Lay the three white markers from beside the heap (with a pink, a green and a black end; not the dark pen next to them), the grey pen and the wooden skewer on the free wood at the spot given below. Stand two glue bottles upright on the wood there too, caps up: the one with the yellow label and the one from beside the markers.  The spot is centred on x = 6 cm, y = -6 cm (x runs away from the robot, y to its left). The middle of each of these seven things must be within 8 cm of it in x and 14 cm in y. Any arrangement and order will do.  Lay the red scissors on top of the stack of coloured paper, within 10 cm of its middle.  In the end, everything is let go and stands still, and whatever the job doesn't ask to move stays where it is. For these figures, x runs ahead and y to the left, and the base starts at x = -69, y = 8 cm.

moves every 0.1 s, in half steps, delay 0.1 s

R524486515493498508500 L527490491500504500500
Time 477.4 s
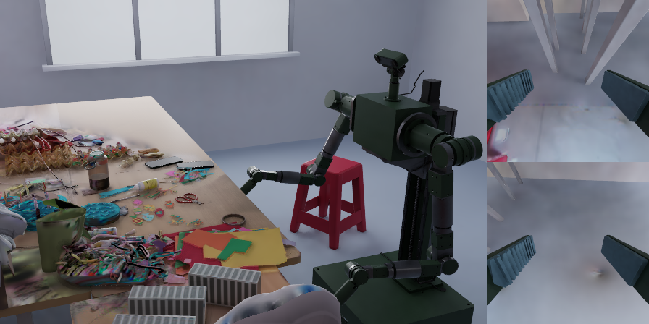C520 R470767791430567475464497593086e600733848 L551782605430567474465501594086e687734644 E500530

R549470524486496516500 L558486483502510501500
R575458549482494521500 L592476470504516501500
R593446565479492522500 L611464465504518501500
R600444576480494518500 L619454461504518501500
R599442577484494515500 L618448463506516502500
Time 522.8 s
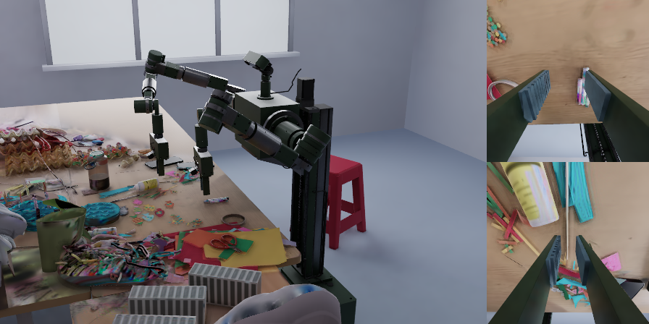C520 R417699759500600500461500592019e399601837 L463689696507600497474504596043e487588628 E500549

R502510501 L402482406496500488500
L400488406496500488500
L399492407496500488500
L401498408496500488500
L401504408496500490500
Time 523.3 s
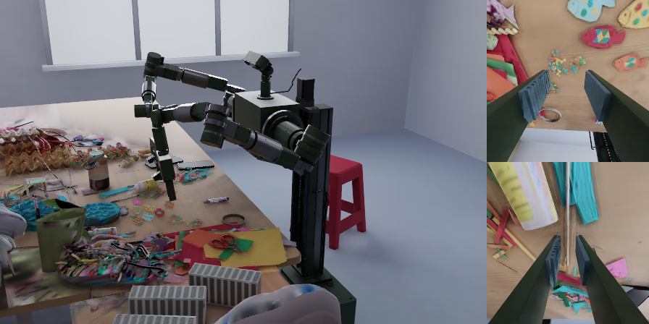C520 R417700759500600500461500592019e399603836 L435685671517598494476511596043e484598624 E500549

L405510410496500490500e462538534
L406514412497500490500
L430522437
L456528460
L479516483
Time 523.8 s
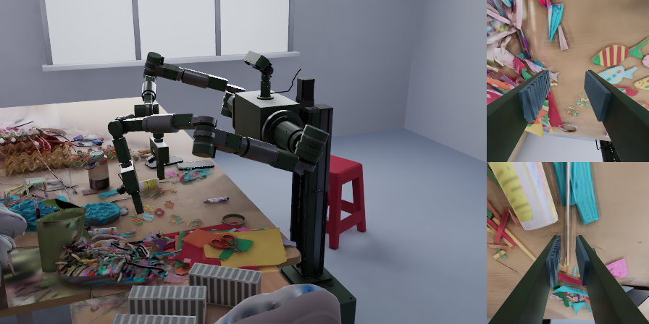C520 R417700759500600500461500592019e399603836 L415689652523597492477514596043e476607630 E500549

L495506496
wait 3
R500504500
R500508500
R502508501
R502508501
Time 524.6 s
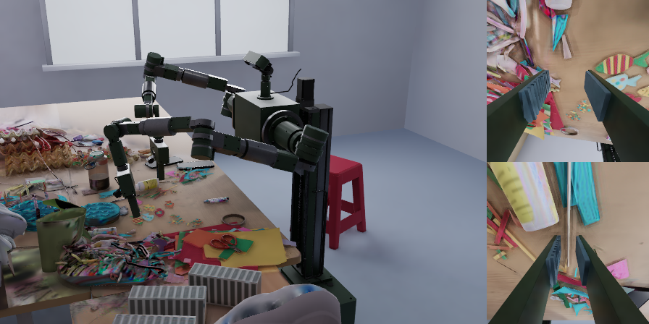C520 R417701759500600500462500592019e399603836 L414690651523597491477514596043e475609631 E500549

R502510501
R502510501
R502510501
R500508500497500501500
R500506500
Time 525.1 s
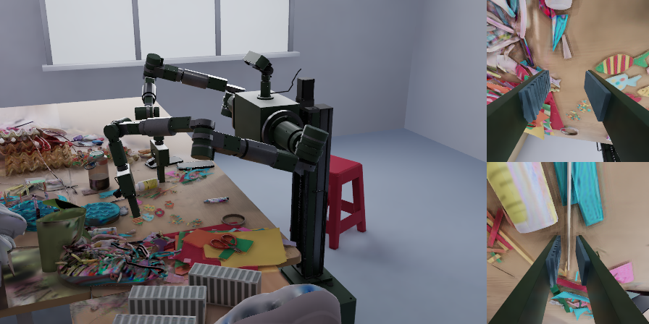C520 R418703759500600499461501592019e398604836 L414690651523597491477514596043e475609631 E500549

R502506501
R500506500
R500504500
R500504500
R500504500
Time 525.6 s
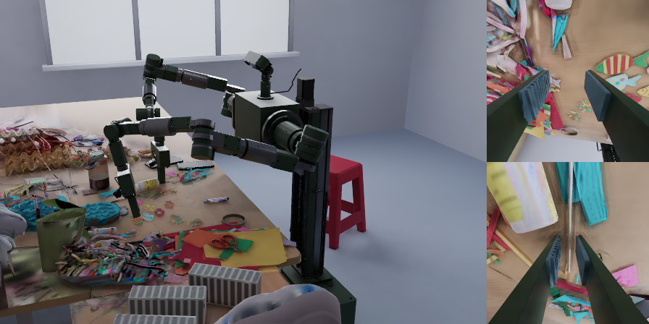C520 R418705759500600499461501592019e398605836 L414690651523597491477514596043e475609631 E500549

R500506500
R500506500
R500504500
R500504500
R500506500
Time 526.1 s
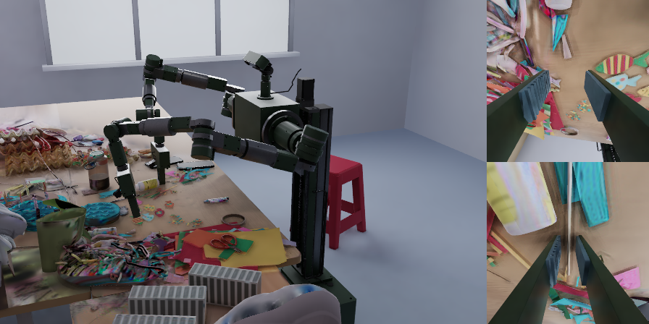C520 R417706759500600499461501592019e398606836 L414690651523597491477514596043e475609631 E500549

R499506502
R500504500
R500500500
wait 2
R500498500
R500496500
hold
R500498500500500500481
R500498500500500500481
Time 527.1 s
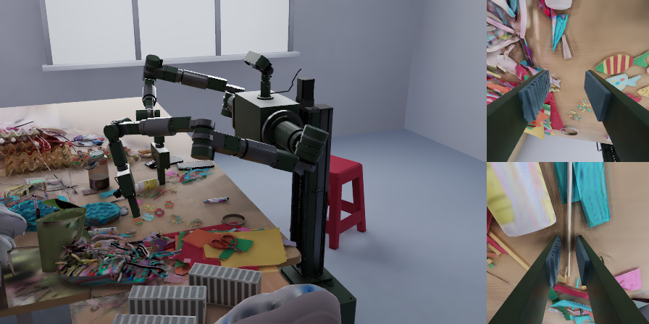C520 R417706759500600499461501592004e398606835 L414690651523597491477514596043e475609631 E500549

hold
hold
R500480500
R500460500
R514442493
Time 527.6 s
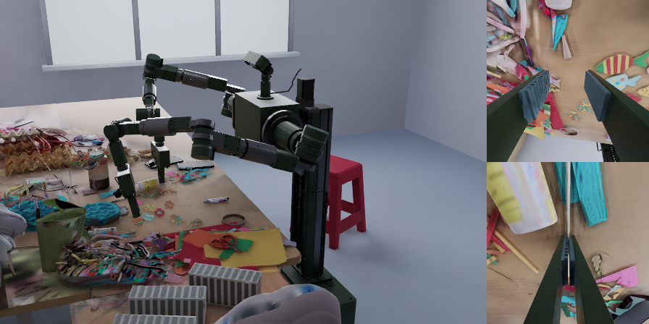C520 R418702759499600499461501592002e399604836 L414690651523597491477514596043e475609631 E500549

R528432485
R517460490
R505488498
hold
hold
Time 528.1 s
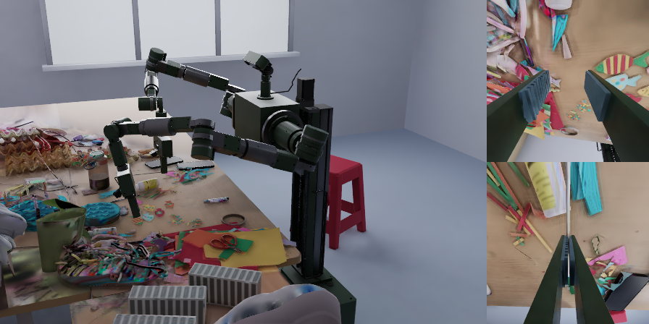C520 R421693757500600498461501592002e401598835 L414690651523597491477514596043e475609631 E500549

hold
hold
hold
hold
hold
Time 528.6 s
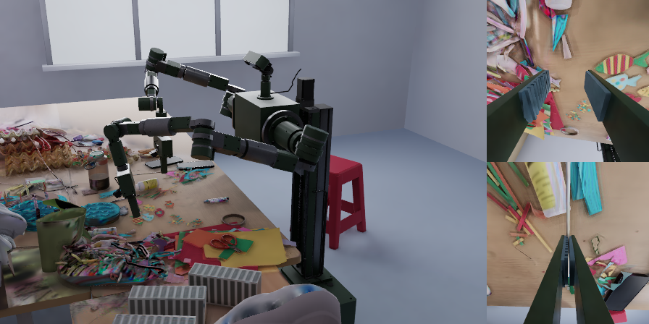C520 R421693757500600498462501592002e401598835 L414690651523597491477514596043e475609631 E500549

hold
hold
hold
R523484492
R545466484
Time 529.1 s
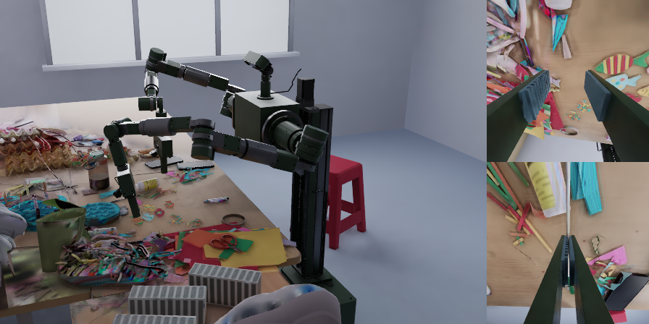C520 R422692757499600499462501593002e402597832 L414690651523597491477514596043e475609631 E500549

R586474470
R617488461
R632502456502500501499
R630512455
R629526457
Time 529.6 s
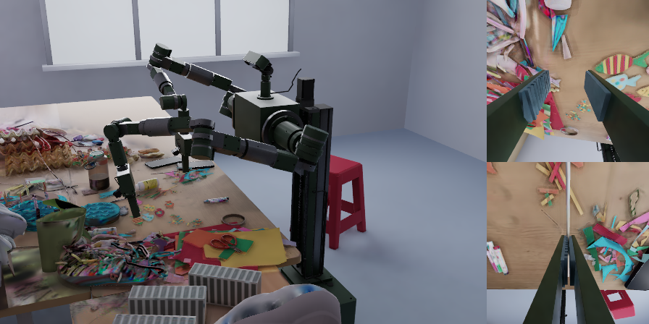C520 R455690746499600499464500593002e411591811 L414690651523597491477514596043e475609631 E500549

R629534459501500498499
R616548463
R604560467
R564556481
R529548492
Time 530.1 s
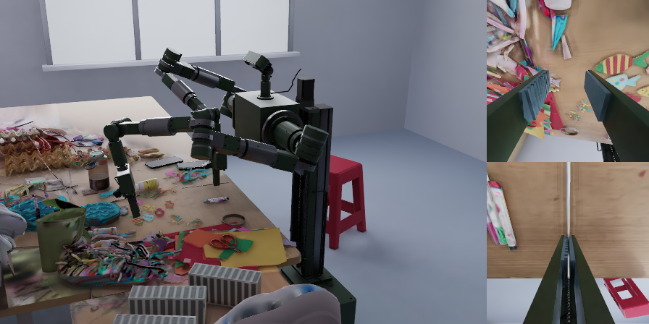C520 R479703738500600500463500593002e422592789 L414690651523597491477514596043e475609631 E500549

R510526497502500501518
R504506500500500500518
R500500500500500500508
hold
hold
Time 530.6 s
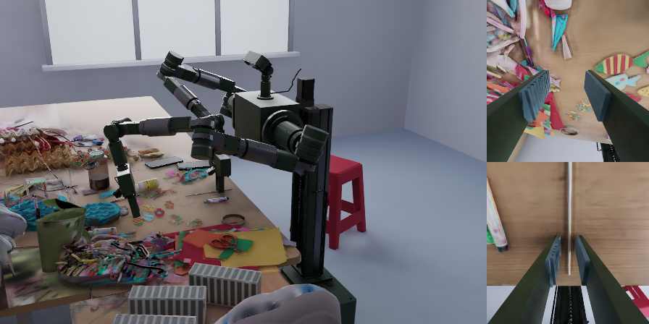C520 R480705738500600500464500593019e422594787 L414690651523597491477514596043e475609631 E500549

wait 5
R483476495
R463452491
R419448480498494499500
R386452471498490499500
R368466468499490502500
R366476469500490500500
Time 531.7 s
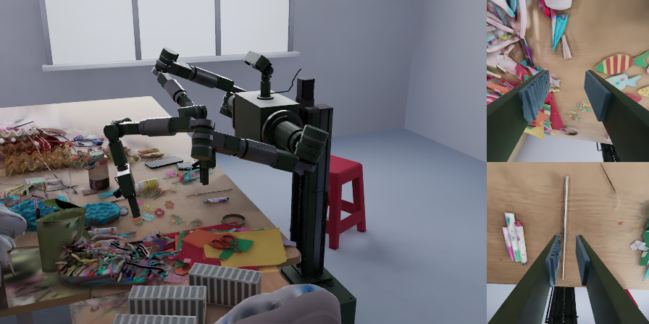C520 R458694732500600500456500590019e416594797 L414690651523597491477514596043e475609631 E500549

R366486469500490500500
R366492469500488500500
R366498469500488500500
R366502469500490500500
R366508469500490500500
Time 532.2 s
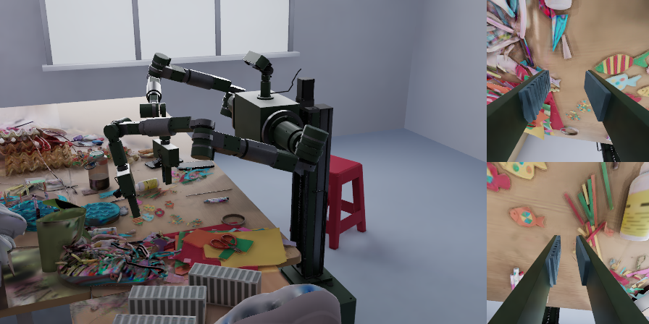C520 R422691723500600499445500584019e409601802 L414690651523597491477514596043e475609631 E500549

R366512468500488500500
R372524470500490500500
R380534471501494498500
R418540480
R453544488
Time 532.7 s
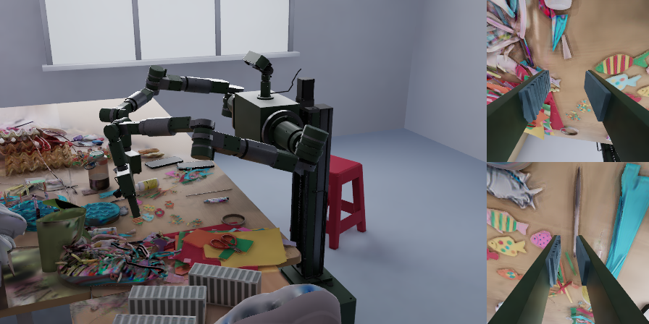C520 R388699716500600500439500579019e407613798 L414690651523597491477514596043e475609631 E500549

R481526494
R496508499
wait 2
R502504501
R502508501
R502508501
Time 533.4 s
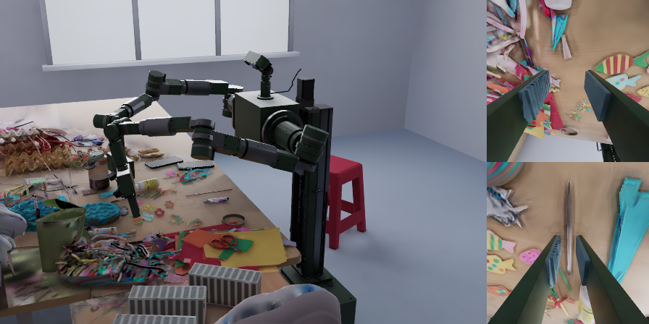C520 R387702716500600500439500579019e407617795 L414690651523597491477514596043e475609631 E500549

R502508501
R501510503
R501510503
R501508503
R501506503
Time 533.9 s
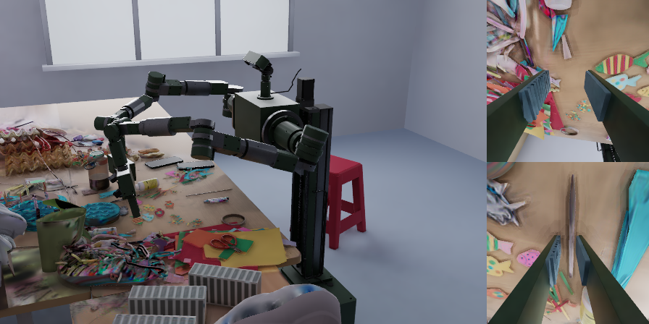C520 R388704716500600500439500579019e407618796 L414690651523597491477514596043e475609631 E500549

R499506502
R500506500
R500504500
R500504500
R500506500
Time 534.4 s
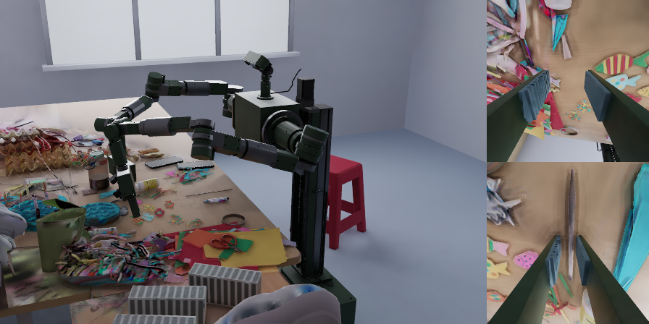C520 R388705716500600500439500579019e406618796 L414690651523597491477514596043e475609631 E500549

R500506500
R500504500
R500504500
R500506500
R500506500
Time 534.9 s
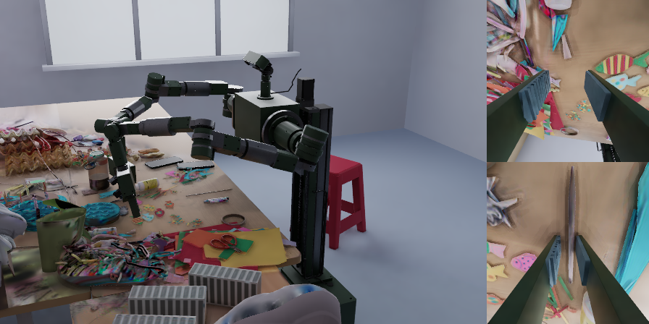C520 R388706716500600500439500579019e406619796 L414690651523597491477514596043e475609631 E500549

R500500500
R500500500
R500500500
R500498500
R499496502
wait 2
R500500500500500500481
R500500500500500500481
R500500500500500500495
R500500500500500500495
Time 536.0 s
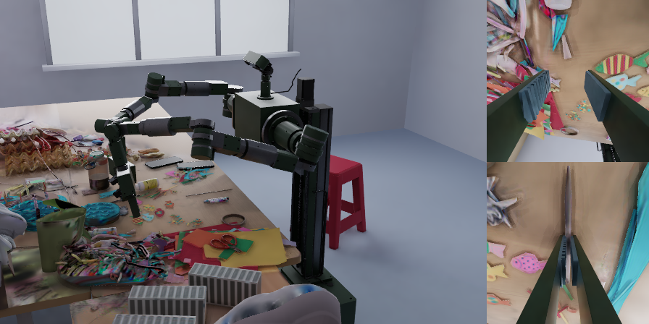C520 R388706716500600500439500579005e406618796 L414690651523597491477514596043e475609631 E500549

R500486500500500500495
R500472500
R513458501
R525452502
R517470500
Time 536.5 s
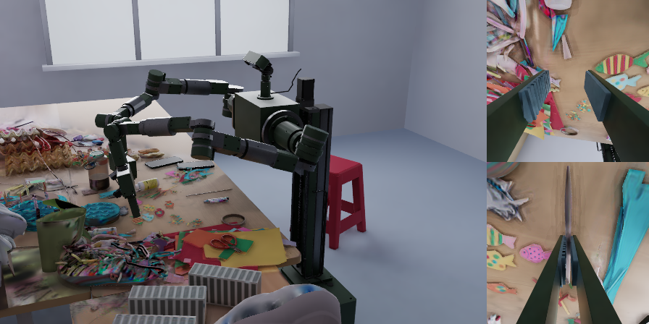C520 R390698717500600500439500579005e407615797 L414690651523597491477514596043e475609631 E500549

R504492501
hold
hold
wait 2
R523486503
R543472505500502500495
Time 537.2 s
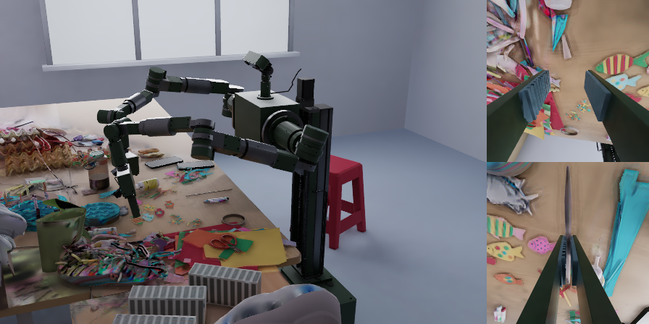C520 R394696717500600500439500580005e407610798 L414690651523597491477514596043e475609631 E500549

R579472508500508500495
R606480510500512500495
R618488511500510500495
R622494513500512500495
R624498513500512500495
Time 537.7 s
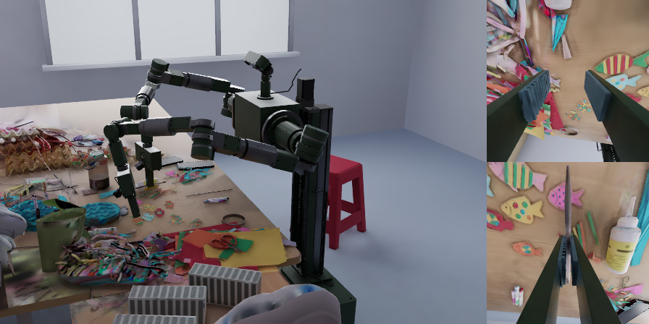C520 R420692720500600500449500586005e410603799 L414690651523597491477514596043e475609631 E500549

R624502513500512500495
R620508512500512500495
R624512513499512502495
R624520513499512502495
R622524513500510500495
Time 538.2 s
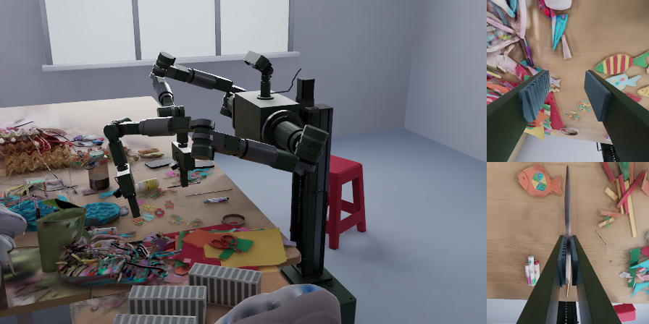C520 R453695723500600499460501592005e417596793 L414690651523597491477514596043e475609631 E500549

R610534510
R599542510500504500495
R562540508
R528536505e503528476
R508520501500498500516e496526490
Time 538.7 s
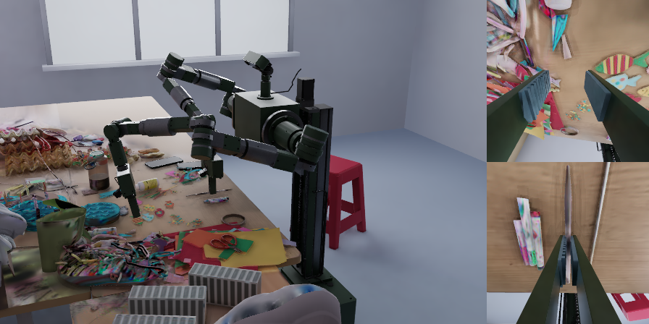C520 R473704725500600499464501593005e424596784 L414690651523597491477514596043e475609631 E500549

R504506501500498500516
R501500498500500500508
hold
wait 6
R490476504
R478450506
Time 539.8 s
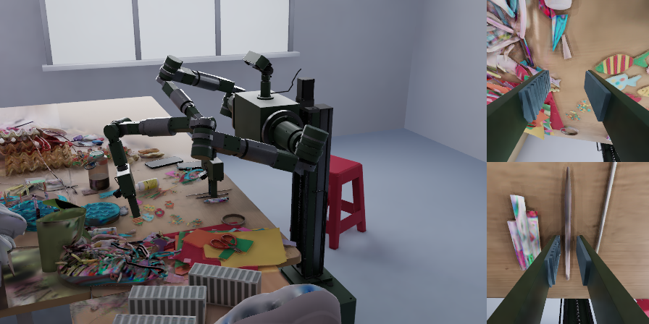C520 R473703726500600500463501593021e421598786 L414690651523597491477514596043e475609631 E500549

R438440514505494493540
R407440523507490488540
R387452528509490484525
R382464530510488480505
R377476532510488480500
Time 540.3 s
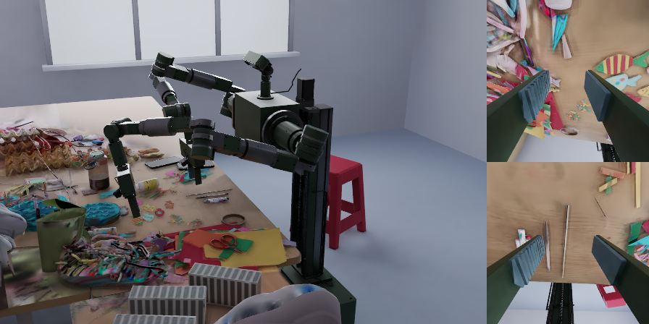C520 R446689732512599508452499588061e411600800 L414690651523597491477514596043e475609631 E500549

R379484533510488480500
R377492532512488481500
R377500532512488481500
R386510531509490484500
R390520531508492486500
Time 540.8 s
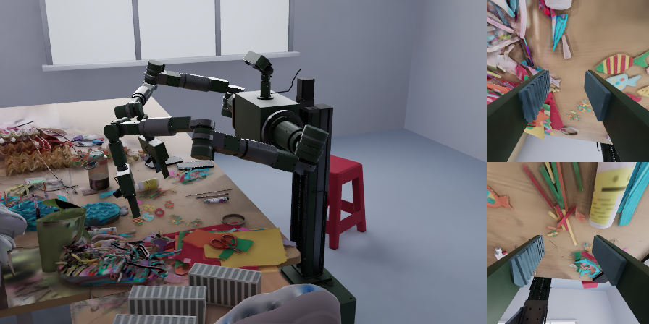C520 R417688740526595519442500581061e403609808 L414690651523597491477514596043e475609631 E500549

R423528520506496491500
R456534512
R483522506
R495506502
hold
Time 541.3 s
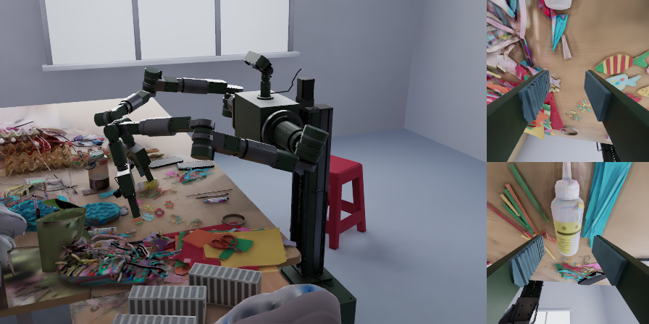C520 R406694743529593522441499580061e401617807 L414690651523597491477514596043e475609631 E500549

hold
R499522497
R497542497
R498546499
R500542500
R502524501498498499464
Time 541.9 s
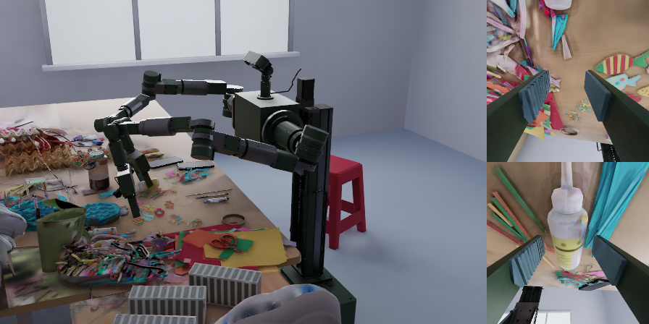C520 R405702743529593521441500581054e401619807 L414690651523597491477514596043e475609631 E500549

R502506501498498499464
R500500500500500500480
R498500499500502500488
R500500500500500500489
R500500500500500500489
R504482501
R509464504
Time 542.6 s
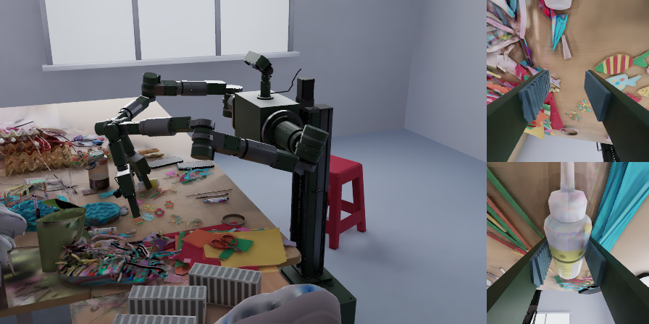C520 R406701743529594521441500580038e401619808 L414690651523597491477514596043e475609631 E500549

R513452505
R514448508
R507470505
R500492500
hold
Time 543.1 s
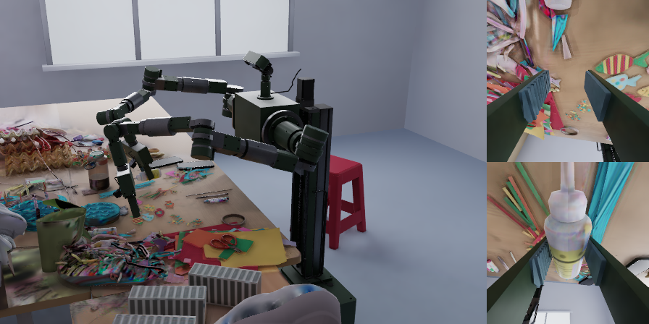C520 R408693744529594521440500580038e401614811 L414690651523597491477514596043e475609631 E500549

hold
R508492497488492504490
R514486493477484508490
R531476489464478514490
R550474484456472519490
R555474486453470520490
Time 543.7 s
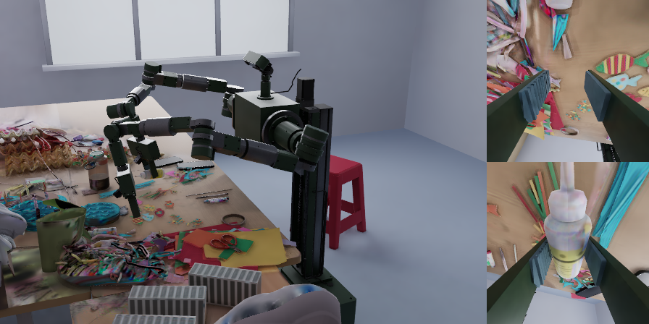C520 R415689741518598501427513568038e399610823 L414690651523597491477514596043e475609631 E500549

R554476490450470521490
R543480494449470518490
R532484496450470516490
R527488502451468515490
R525490508452468511490
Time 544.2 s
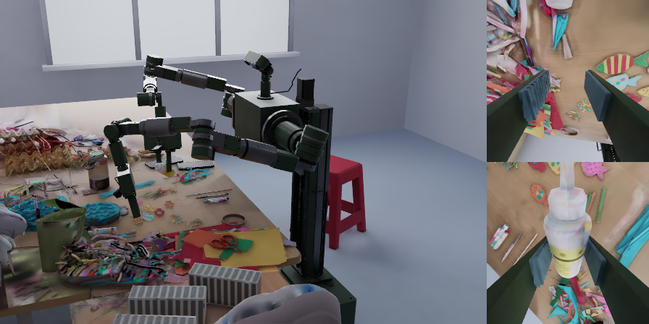C520 R428684739508589456407523530038e397612850 L414690651523597491477514596043e475609631 E500549

R529496509451468508490
R534500512451466508490
R547504513451464508490
R558508511452464506490
R578516510454464507490e512584561
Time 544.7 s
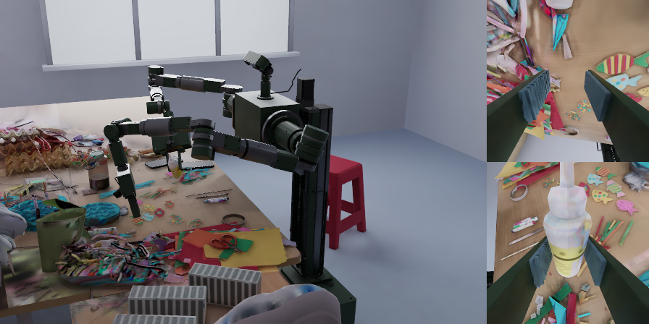C520 R438684741521566428402520490038e397629871 L414690651523597491477514596043e475609631 E500549

R592520507454466507490e512586544
R604526504456466508490
R611532502458468507490
R586534500472478504490
R558536502485488500490
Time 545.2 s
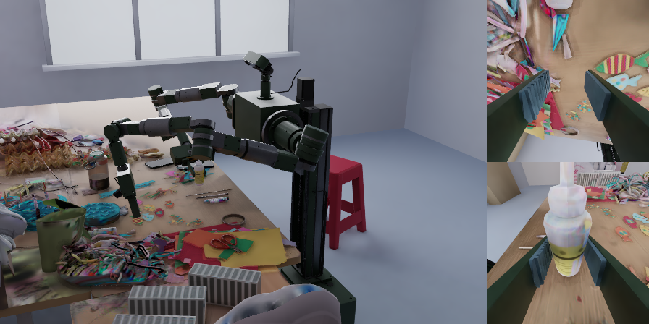C520 R464691742540539417409502458038e400651879 L414690651523597491477514596043e475609631 E500549

R528520501493494501490
R509506499
hold
hold
hold
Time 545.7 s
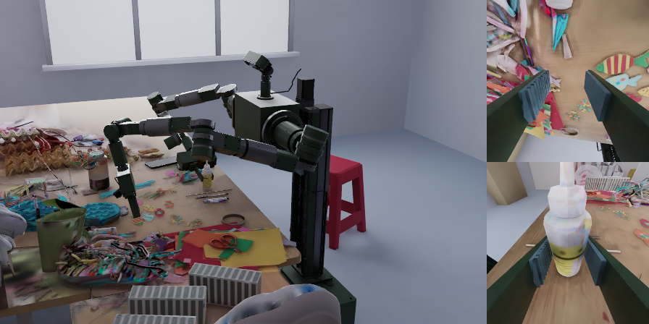C520 R467694742542536417411500455038e401657878 L414690651523597491477514596043e475609631 E500549

hold
R500502500
R500506500
R500506500
R500506500
R500506500
R500506500
R500506500
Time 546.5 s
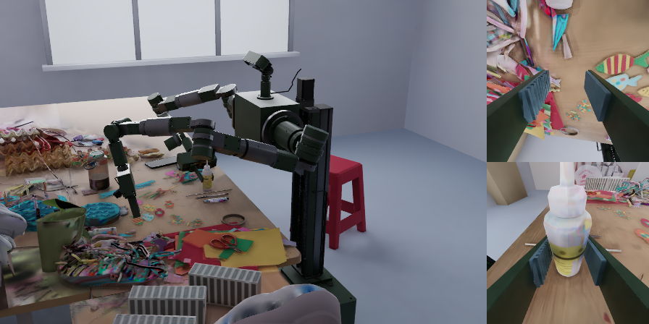C520 R467694742542536416411500455038e401658878 L414690651523597491477514596043e475609631 E500549

R500506500
R500500500
R500500500
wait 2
R500502500500500500525
R500502500500500500525
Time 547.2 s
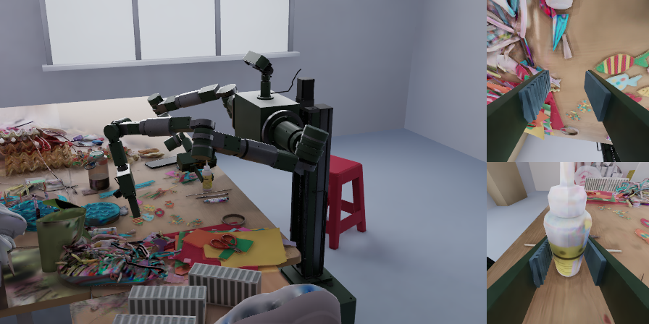C520 R467695742542536416411500455049e401658878 L414690651523597491477514596043e475609631 E500549

R500500500500500500513
hold
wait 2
R491492516
R485484533
R477480540
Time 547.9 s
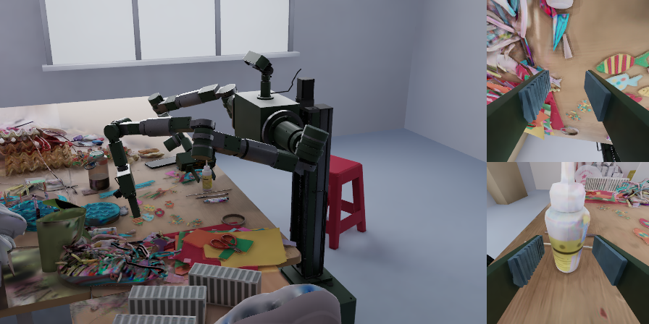C520 R465693746542536417411499455062e404658884 L414690651523597491476514596043e475609631 E500549

R478476543
R477468547
R474460548
R477464540
R483470532
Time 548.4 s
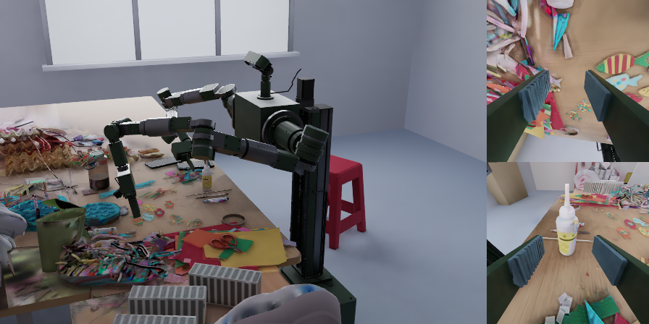C520 R459685756542536417411499455062e410655897 L414690651523597491476514596043e475609631 E500549

R491484516
R496496505
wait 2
B506499500
B511499500
B516499500
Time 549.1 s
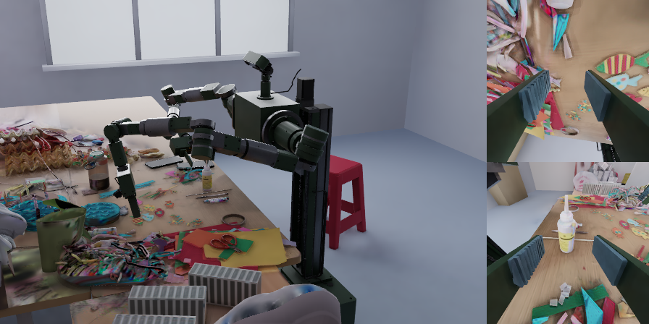C520 R457683758541536416410499455062e412653901 L413690651523597491476514596043e473609631 E500549

B519499500
B519499500
B519500500
B519500500
B519500500
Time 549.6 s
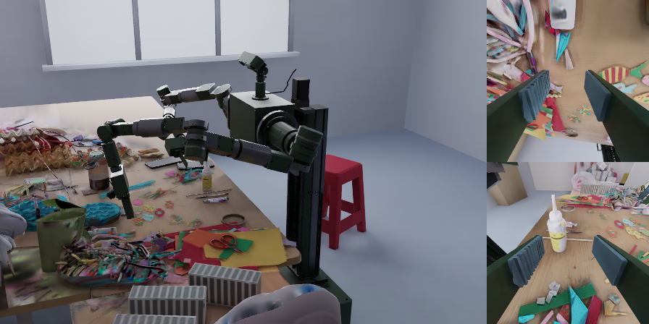C520 R452683756541536416410499455062e407653899 L408690649523597491476514596043e469609629 E500549

B519500500
B519500500
B519500500
B519500500
B519500500
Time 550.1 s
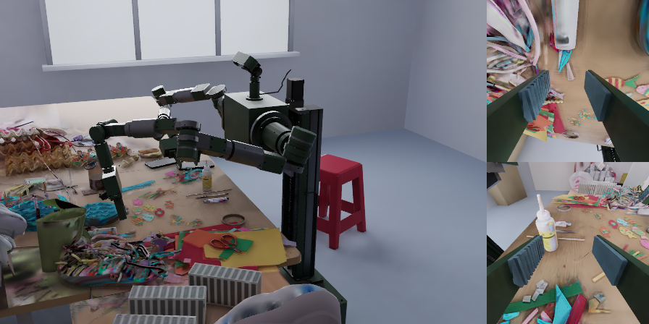C520 R446683754541536416410499455062e401653897 L402690647523597491476514596043e463609627 E500549

B519501500
B519501500
B519501500
B519501500
B519501500
